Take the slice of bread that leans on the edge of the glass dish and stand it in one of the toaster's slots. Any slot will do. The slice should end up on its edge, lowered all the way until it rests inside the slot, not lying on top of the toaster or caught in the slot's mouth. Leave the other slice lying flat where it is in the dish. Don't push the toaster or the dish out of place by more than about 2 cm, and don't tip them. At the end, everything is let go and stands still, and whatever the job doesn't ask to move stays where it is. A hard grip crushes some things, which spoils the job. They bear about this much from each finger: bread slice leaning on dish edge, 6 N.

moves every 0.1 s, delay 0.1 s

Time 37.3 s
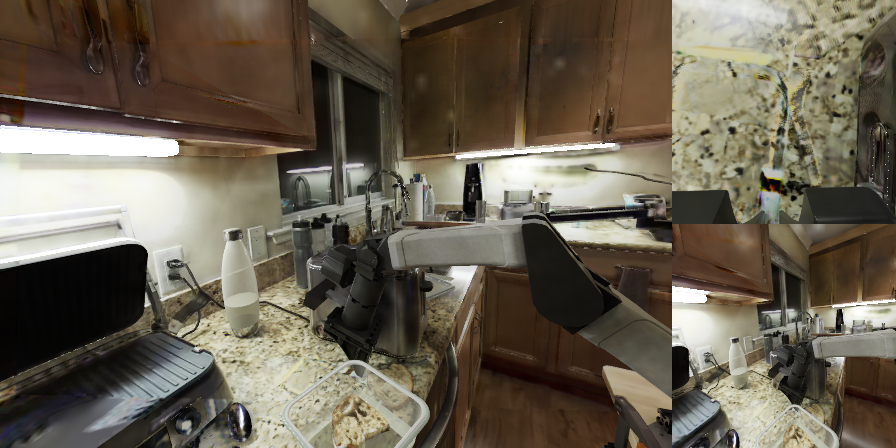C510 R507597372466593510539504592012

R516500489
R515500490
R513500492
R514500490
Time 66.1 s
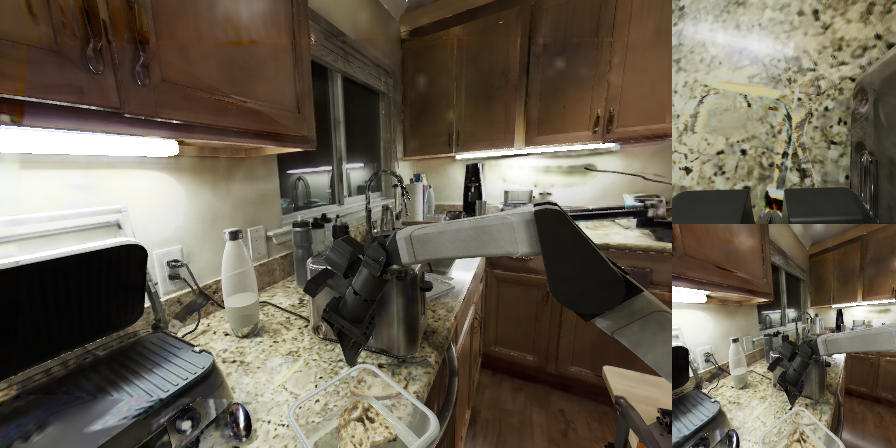C510 R502593374453587512534505594001

R502514498498500498505
R502514498498500498505
R502514498498500498505
R503514498498500497505
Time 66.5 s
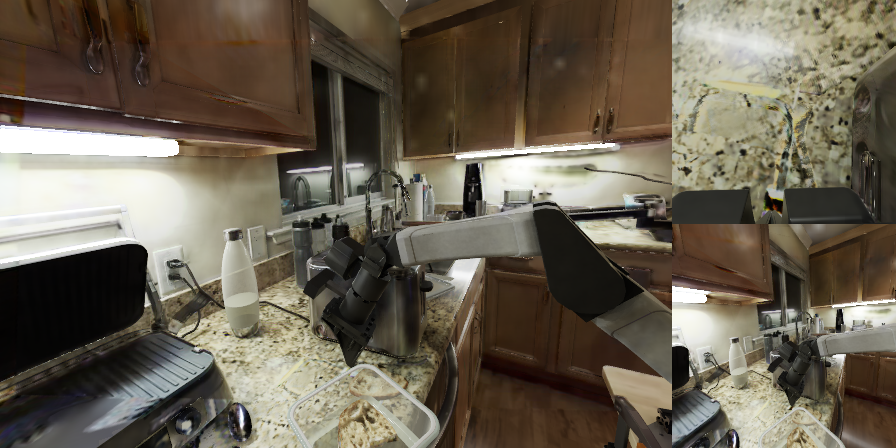C510 R501593374452587512534505594001

R503514498498500497505
R503513497498500497505
R503509498499500498505
R503504498499500499505
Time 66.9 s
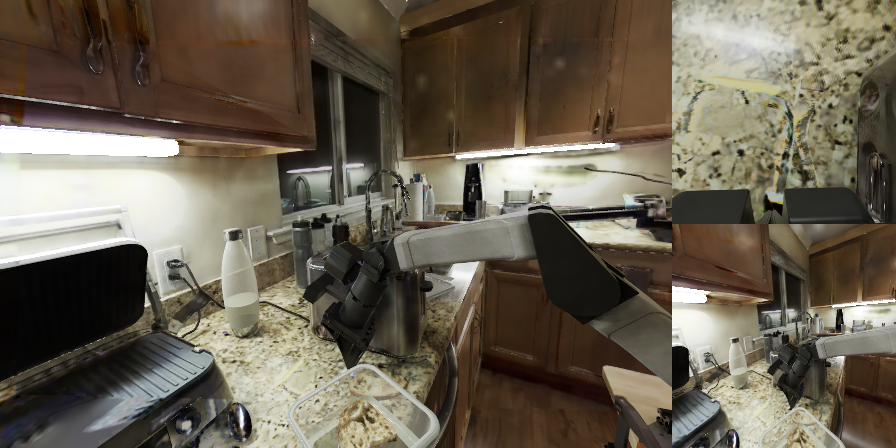C510 R502596374454588511534506594001

R502501499500500499505
R501500499500500500505
R501500499500500500505
R501501499500500500505
R501500499500500500505
